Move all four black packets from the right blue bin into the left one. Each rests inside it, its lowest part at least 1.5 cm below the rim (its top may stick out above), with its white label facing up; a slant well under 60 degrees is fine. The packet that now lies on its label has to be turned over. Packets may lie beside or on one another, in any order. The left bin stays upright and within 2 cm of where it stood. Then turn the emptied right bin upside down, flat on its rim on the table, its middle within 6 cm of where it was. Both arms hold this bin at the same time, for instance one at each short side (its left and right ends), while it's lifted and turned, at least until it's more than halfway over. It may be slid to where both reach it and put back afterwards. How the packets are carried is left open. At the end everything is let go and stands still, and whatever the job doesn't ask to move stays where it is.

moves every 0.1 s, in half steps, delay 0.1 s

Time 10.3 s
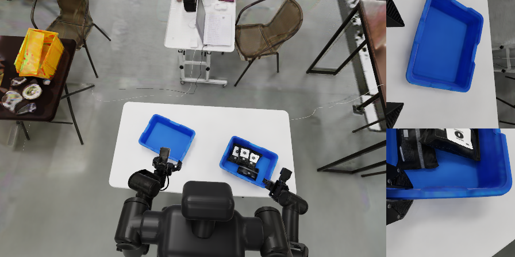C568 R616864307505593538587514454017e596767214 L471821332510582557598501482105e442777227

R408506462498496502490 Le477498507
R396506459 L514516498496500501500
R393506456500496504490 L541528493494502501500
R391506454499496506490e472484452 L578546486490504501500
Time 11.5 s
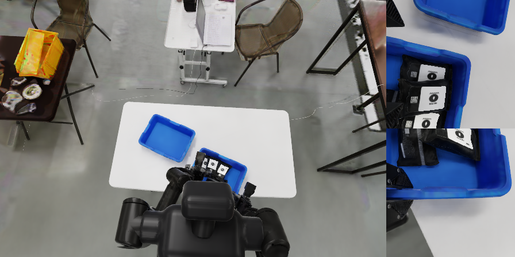C568 R567865288503592538589515457017e581762194 L515848324510591540597500475105e457780241

R460510479499498506490e516494498 L552540486491502505500
R478508485499498506529e522496501 L519522492494500503500
R489506489498496502529 L497510496
R490500497500500502525 L486504496
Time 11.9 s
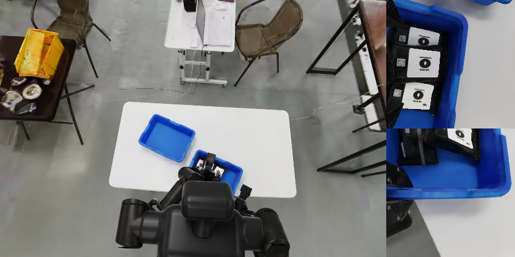C568 R562866285502593538589516457028e582761193 L526854322511593536596500472105e459780250

R490500499500500502510 L487506492
R490500499 L487506492
R490500499 L487506494
R494498499 L490504497
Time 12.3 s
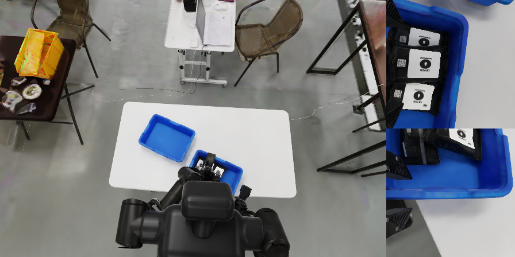C568 R561866285502593538589516458045e582761193 L526854322510593535596500473105e459780250

R496498500 L494502499
hold
hold
hold
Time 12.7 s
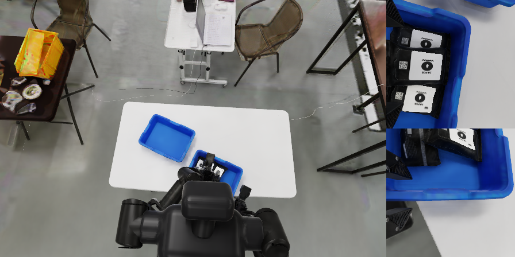C568 R561866285501593538589516458045e582761193 L525855322509593535596500473105e459780251

hold
L504522513500506500500
L511542526500512500500
L510550530500510502500
L511550528502508502500e490490563
